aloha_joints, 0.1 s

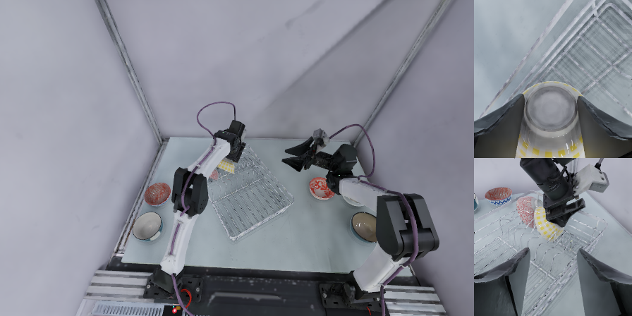R joints 8 104 61 54 -64 11, 426 -99 259, 32 94 9, 95 -32 0, 47. L joints -21 138 129 -51 -15 4, 535 145 111, 57 5 -82, -28 -93 -25, 54. Camera -83 70 830, 65 3 -76, 4 -100 -1
[-0.370, 2.402, 2.256, -0.885, -0.270, 0.073, 0.65, 0.132, 1.808, 1.070, 0.935, -1.114, 0.187, 0.56]

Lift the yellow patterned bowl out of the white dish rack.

[-0.374, 2.357, 2.359, -0.967, -0.275, 0.055, 0.45, 0.132, 1.808, 1.070, 0.935, -1.114, 0.187, 0.55]
